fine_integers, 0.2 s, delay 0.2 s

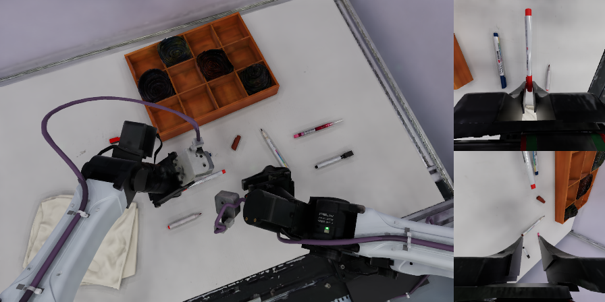R 238 -122 105, 62 15 -77, 78 -18 60, 38. L 289 81 65, -9 -49 -87, -99 -3 12, 13. Camera 152 4 755, 26 -9 -96, -34 -94 0
23761,-12214,10485,20193,17799,8604,3806,28936,8069,6469,19550,-18309,3826,1339

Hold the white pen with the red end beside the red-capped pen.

26140,-14320,9363,24434,13447,7476,3814,30026,9823,2904,20133,-19819,3993,0
